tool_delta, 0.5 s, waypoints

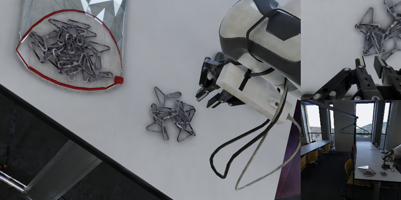R 474 641 453, -1 100 -2, -94 0 35, 23. Camera 696, 41 76 50, 88 -47 0

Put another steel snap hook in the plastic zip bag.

R496501538500498500499
